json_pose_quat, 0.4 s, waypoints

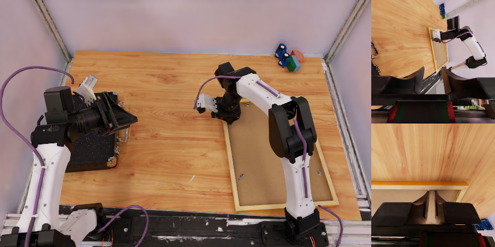R 398 -122 35, 1 22 -98, 100 8 3, 15. L 256 197 253, 59 -68 -43, -14 -61 78, 51. Camera -171 12 950, 51 3 -86, 2 -100 -2
{"right": {"position": [0.398, -0.122, 0.035], "rotation": [0.070, -0.672, -0.732, -0.084], "gripper": 0.015}, "left": {"position": [0.256, 0.197, 0.253], "rotation": [0.435, 0.842, 0.079, 0.308], "gripper": 0.051}}

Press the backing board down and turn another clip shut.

{"right": {"position": [0.332, -0.219, 0.054], "rotation": [0.047, -0.824, -0.554, -0.104], "gripper": 0.016}, "left": {"position": [0.256, 0.196, 0.253], "rotation": [0.436, 0.842, 0.079, 0.307]}}
